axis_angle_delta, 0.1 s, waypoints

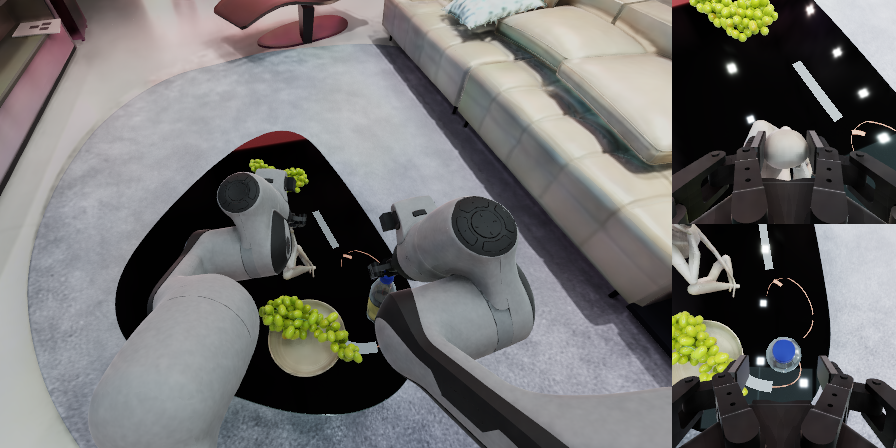R 516 -245 299, 41 0 -91, 2 -100 0, 62. L 762 -54 210, 47 -21 -86, -38 -93 2, 36. Camera 217 -43 865, 60 -16 -78, -26 -97 0

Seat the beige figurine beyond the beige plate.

right position: 0.1 0.0 0.0; rotation: 0.50 0.75 -0.43 0.3; gripper: 6.2
left position: 0.5 0.2 -0.1; rotation: 0.99 -0.01 0.15 1.0; gripper: 0.0
